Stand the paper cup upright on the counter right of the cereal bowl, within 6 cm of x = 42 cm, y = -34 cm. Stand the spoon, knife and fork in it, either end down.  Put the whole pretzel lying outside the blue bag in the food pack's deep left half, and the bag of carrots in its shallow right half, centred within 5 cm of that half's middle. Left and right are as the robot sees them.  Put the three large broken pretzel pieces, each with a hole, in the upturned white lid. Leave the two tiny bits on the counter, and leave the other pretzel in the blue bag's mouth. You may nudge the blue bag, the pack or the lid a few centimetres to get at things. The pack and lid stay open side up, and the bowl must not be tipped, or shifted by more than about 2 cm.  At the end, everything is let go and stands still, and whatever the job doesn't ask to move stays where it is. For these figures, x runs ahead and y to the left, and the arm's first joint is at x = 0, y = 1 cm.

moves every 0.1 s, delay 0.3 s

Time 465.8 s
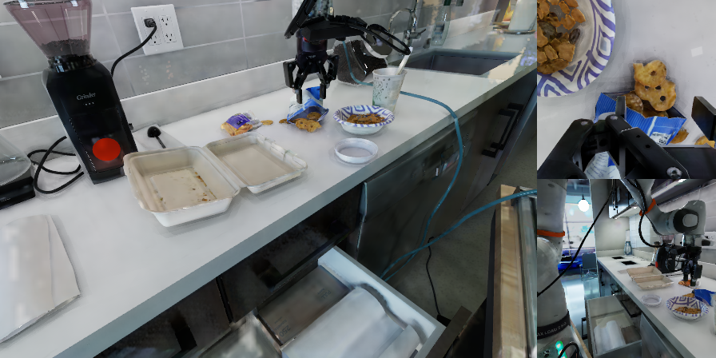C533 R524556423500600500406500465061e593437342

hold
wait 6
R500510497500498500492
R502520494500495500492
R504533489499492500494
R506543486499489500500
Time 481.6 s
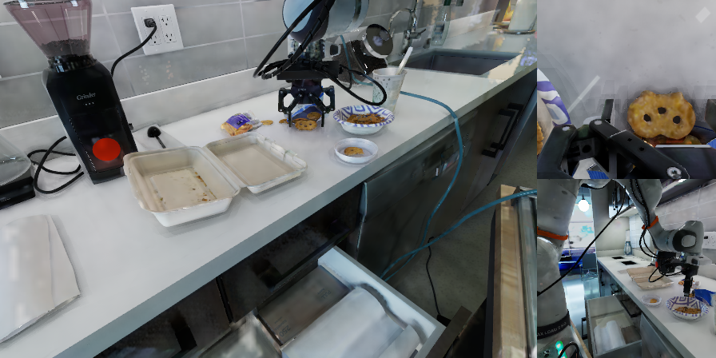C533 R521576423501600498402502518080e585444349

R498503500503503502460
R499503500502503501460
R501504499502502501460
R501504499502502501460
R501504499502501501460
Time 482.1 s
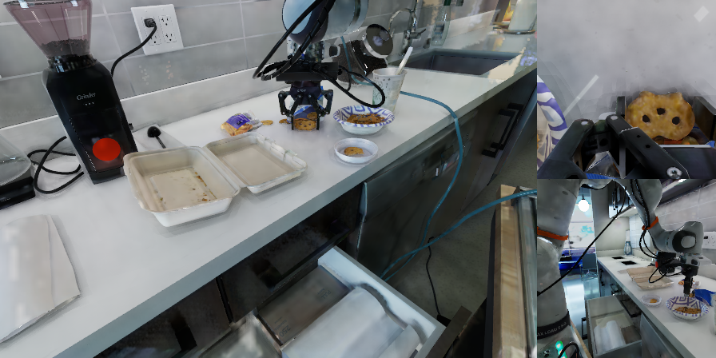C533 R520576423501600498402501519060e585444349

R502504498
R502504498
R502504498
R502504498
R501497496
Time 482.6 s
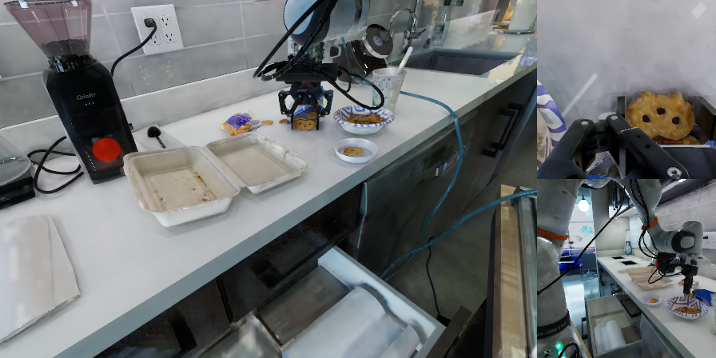C533 R520576423499600500402500520060e585444348

R501491493
R500479489
R499468485
R499459484
R501454482
R504464484
R506475487
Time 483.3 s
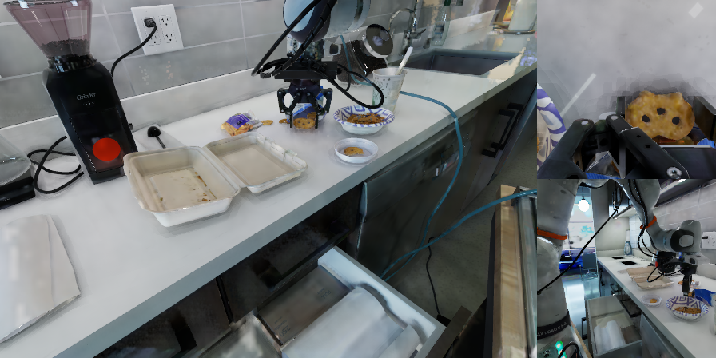C533 R518572422498600501402498521060e586442346

R507486490
R507492492498500498490
R506494494498500498490
R504493496
R503493497
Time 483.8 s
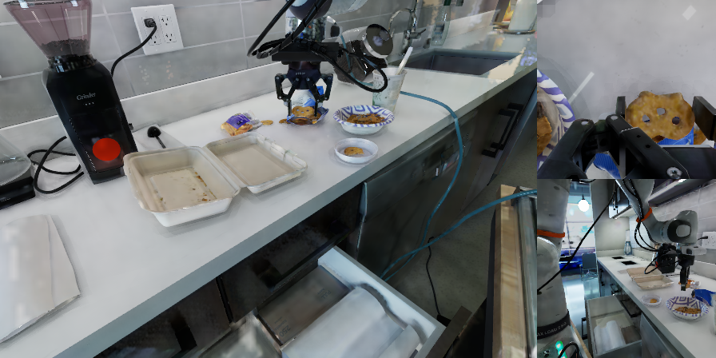C533 R518565419499600501402498521060e589439342

R501495499
R501498500
hold
hold
hold
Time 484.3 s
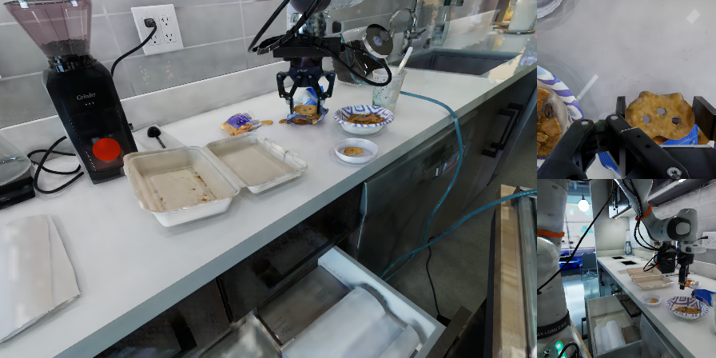C533 R519563418499600500402500521060e590438341

hold
hold
hold
hold
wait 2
R491498494
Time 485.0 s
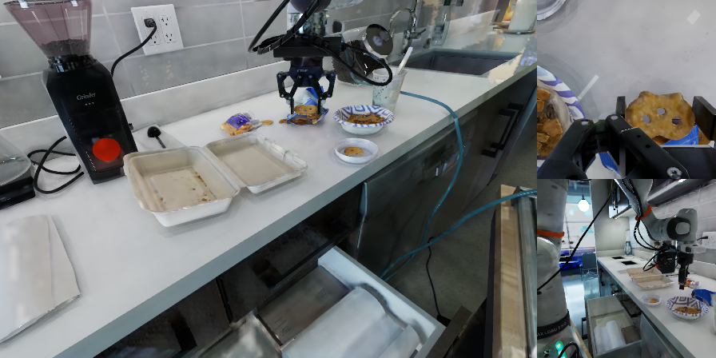C533 R519563418499600499402500521060e590438341

R483495487501501499490
R474492477501503499490
R467488471501504500490
R466486470500503500490
R466484470500503500490
R467483470500504499490
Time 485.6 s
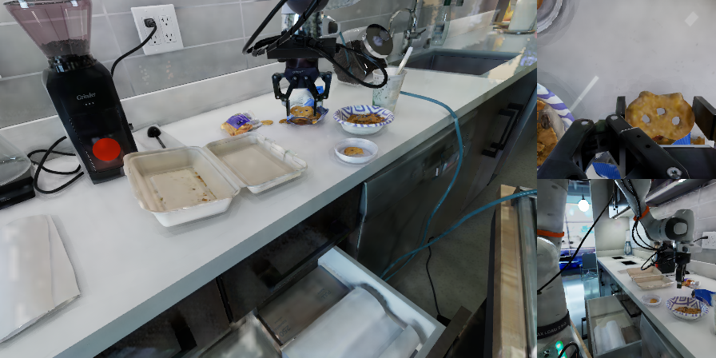C533 R512562411499600500403499523060e589438339

R467483470500504499490
R466484468500504499490
R465485468500504499490
R465486468500504499490
R465488468500504499490
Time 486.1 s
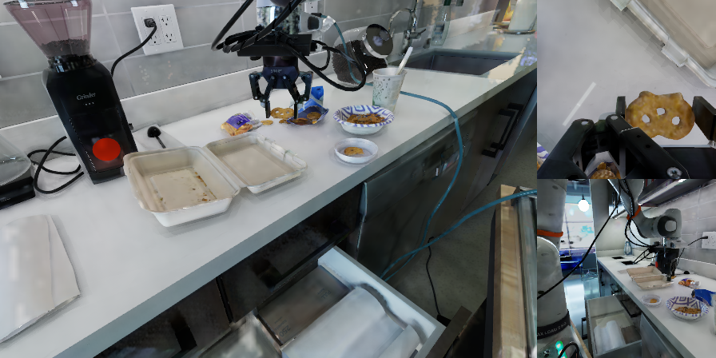C533 R500557400499600500404499527060e587437336

R464489468500504499490
R464491469500504498490
R462494469499504498490
R460496469499504498490
R459498470499504499490
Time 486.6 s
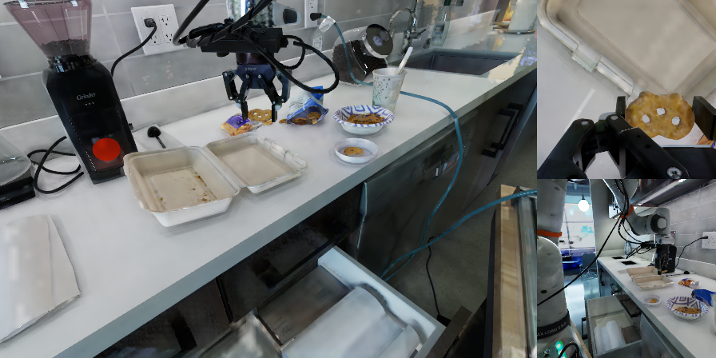C533 R489553388499600501405499532060e585438333

R459500470500504499490
R458501469500504499490
R459501469500503498490
R458502468499503498490
R458502469499503498490
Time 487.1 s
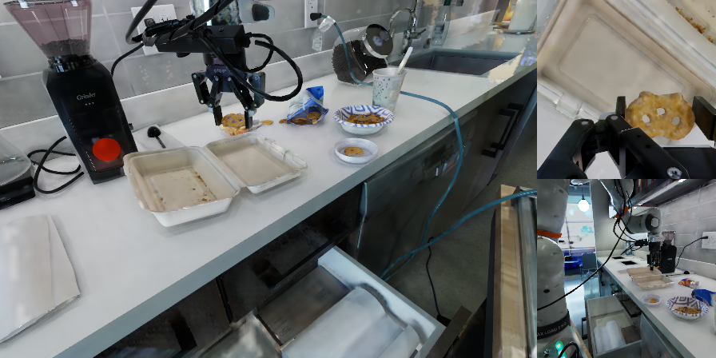C533 R475551374499600501407498537060e579440331

R458503469499504499490
R460513471500503499490
R462522473500503499490
R470524480
R476529487
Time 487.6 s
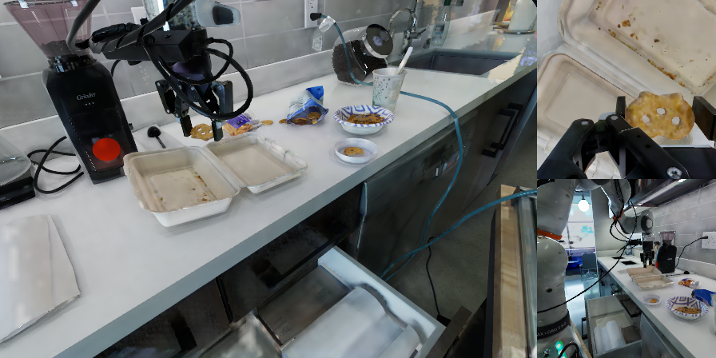C533 R463551363499600500408499540060e573443331

R481529493
R483528496
R484525497
R485520497
R486517498
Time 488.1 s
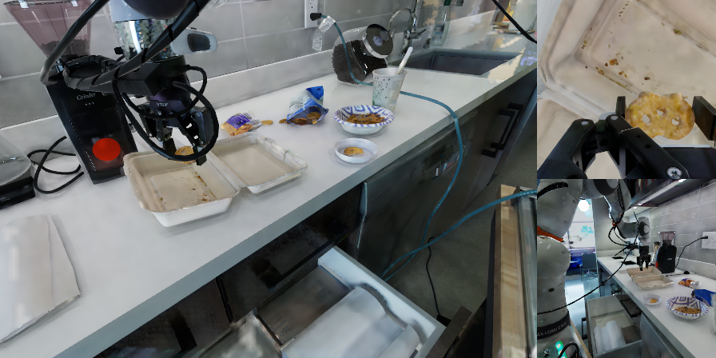C533 R457561357501600499409501542060e566449331

R487514498
R487513499
R488513499
R488514499
R488514499
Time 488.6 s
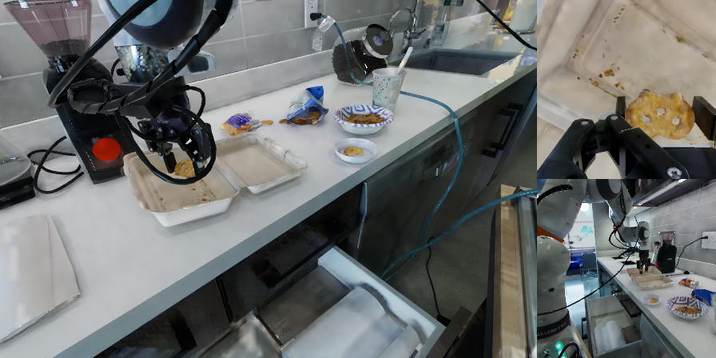C533 R456566356501600499409501542060e563451332

R489511499
R489508499
R490505500
R490504500
R490504500
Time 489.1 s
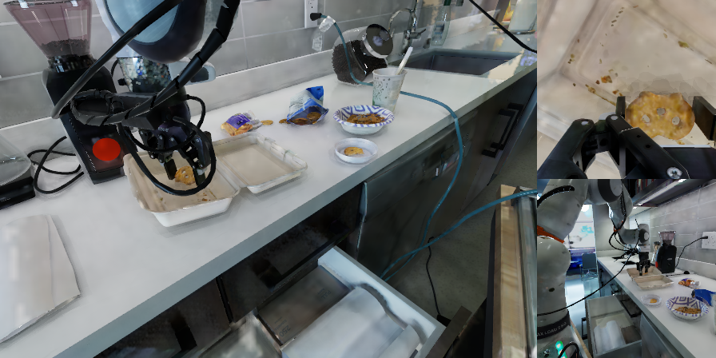C533 R456569356501600499409502542060e562452332

R490504500
R492504500
R494504501
R497502501
hold
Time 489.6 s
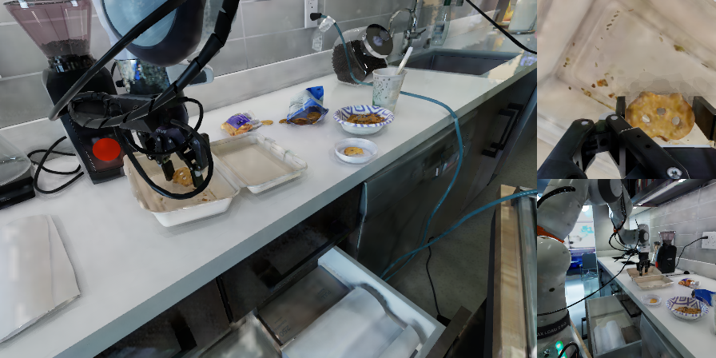C533 R454570356500600500409500542060e561453332

hold
hold
hold
hold
hold
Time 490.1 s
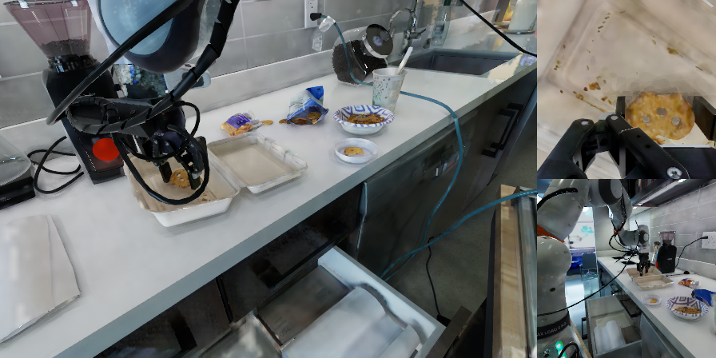C533 R453570356500600501409499542060e560454331

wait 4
R501499499500500499514
R501499499500500499509
R501499499500500499509
hold
hold
hold
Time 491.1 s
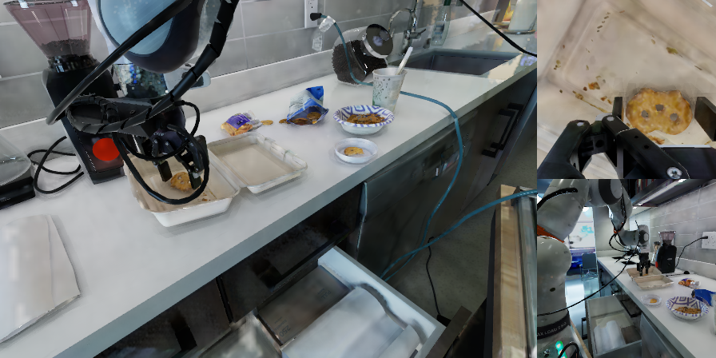C533 R453570356500600501409499542070e560454331

hold
hold
hold
hold
hold
R501489500
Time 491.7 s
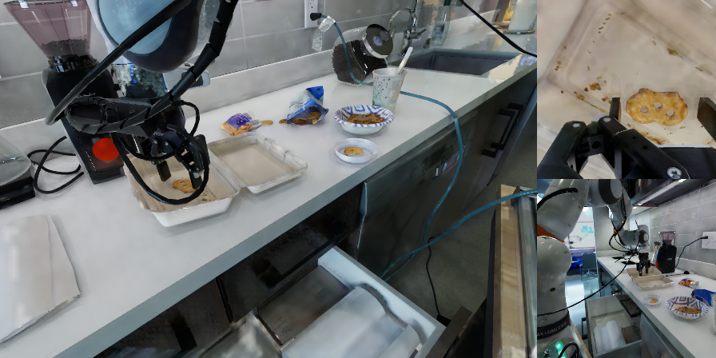C533 R453570356500600500409500542070e560454331

R501479500
R501459501
R501443501
R505444515499493501513
R508451529499487501513
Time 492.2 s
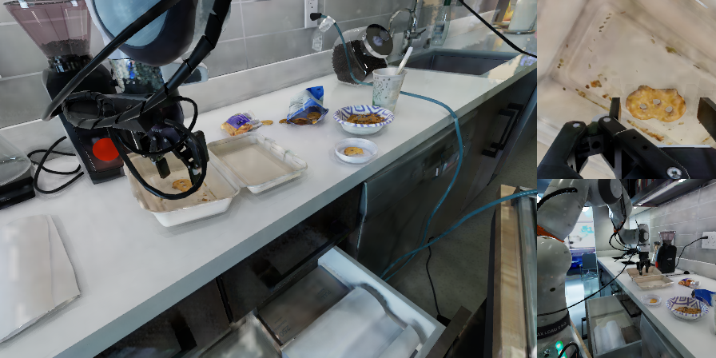C533 R453564356501600501409501542070e562452331

R511472541498481501511
R513489549497479500500
R510501542497481500500
R508505540497480500500
R505506539497479501500
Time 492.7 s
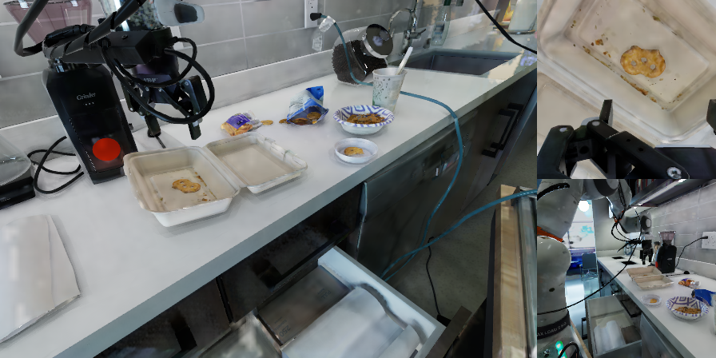C533 R455549367501600503405500530082e566449331

R503506534497480501500
R503506538497480501500
R503506541497479501500
R502506537497480501500
R502506540497480501500
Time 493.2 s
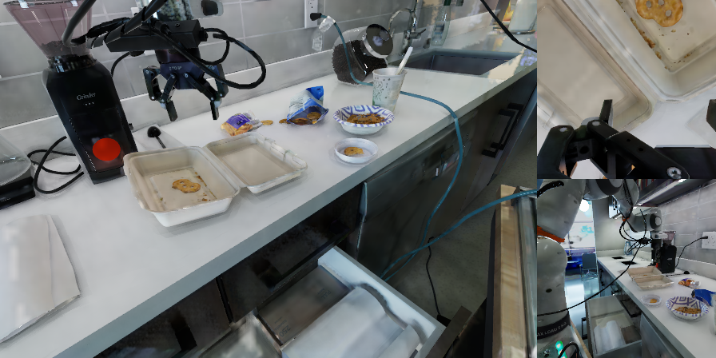C533 R460549383501600503400501506082e568450337

R502506542497479501500
R501505538497480501500
R501505540497479501500
R502506543497478501500
R501506538497481501500
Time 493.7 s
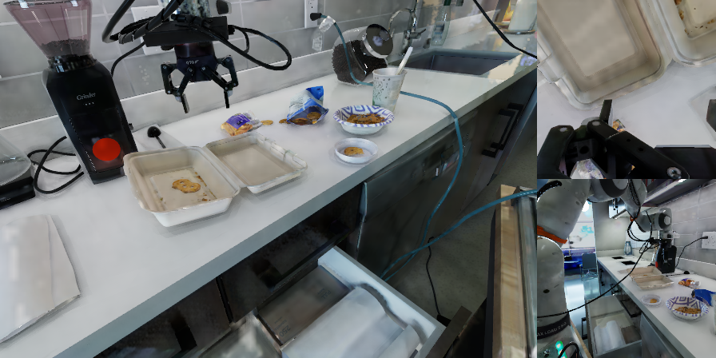C533 R463549397501600502401502486082e567453343

R501506542498480501500
R501506544498479502500
R500506540498480502500
R501506540498481501500
R500506536499483501500
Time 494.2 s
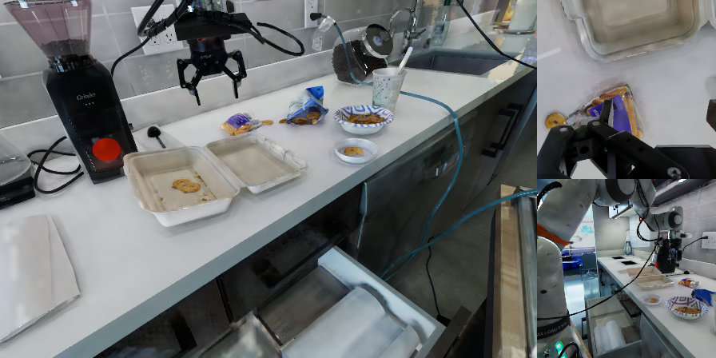C533 R467549413501600501407502463082e567458350

R499506533499484501500
R499506529499486501500
R498506524499488501500
R498505521500490501500
R498505518500491501500
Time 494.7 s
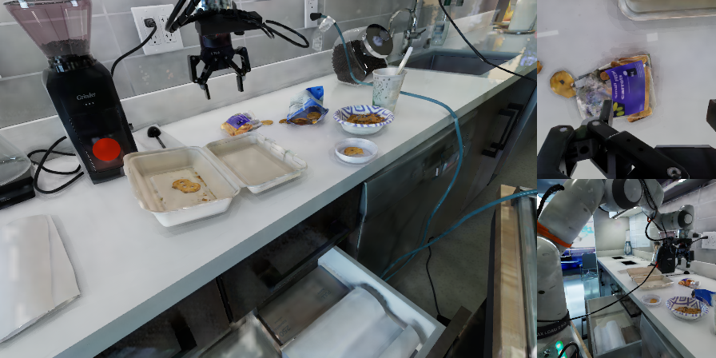C533 R469550424501600500415501448082e566463355

R498505517500492501500
R499505516500492501500
R499505516500492501500
R500505516500492501500
R499505513500493501500
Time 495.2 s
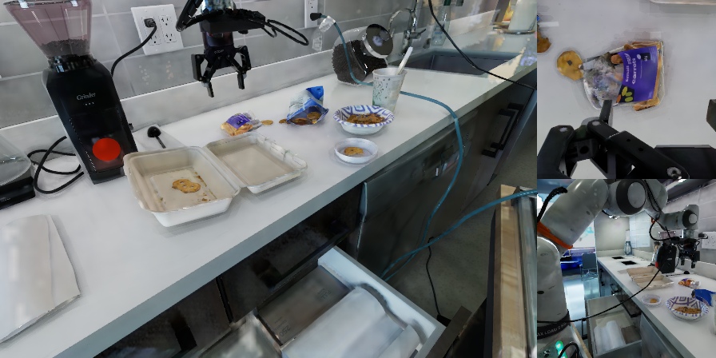C533 R469550428501600500419501442082e565466357

R499505511499495501500
R499505508499496501500
R498505507500496501500
R498505506500497501500
R498505506500497501500
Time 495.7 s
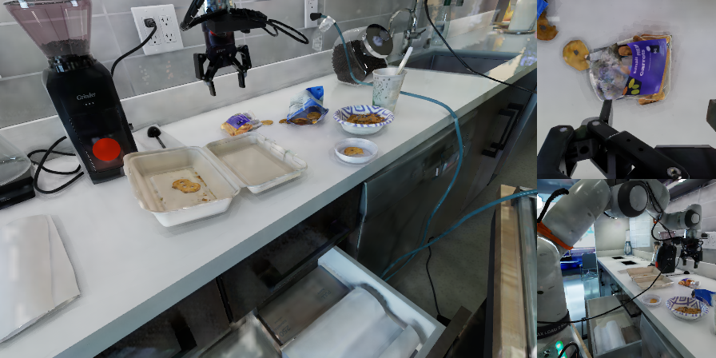C533 R469550430501600500421501439082e565468359

R499504505
R499503505
R499502503
hold
hold
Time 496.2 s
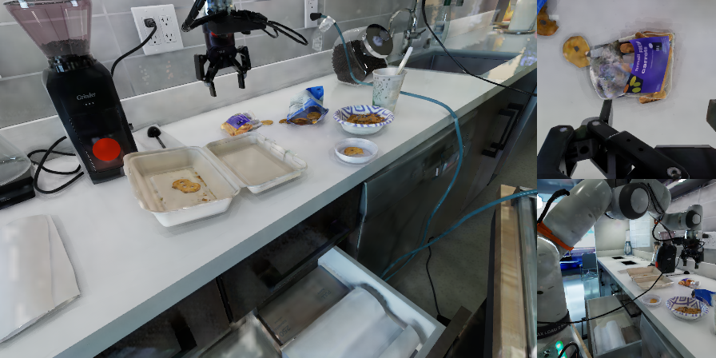C533 R469551432501600500422500437082e564469359

hold
hold
hold
hold
R503510496500499500500
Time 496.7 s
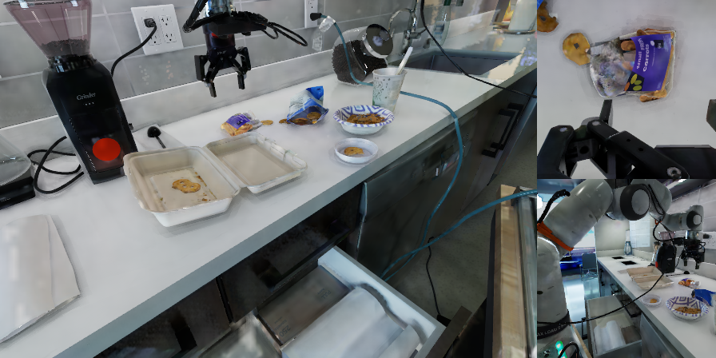C533 R469551432500600500422500437082e564470360

R506520493500497500500
R508534490500496500500
R510544488501495500500
R511537490501496500500
R510538493
R509538496
R507535498
R506532500
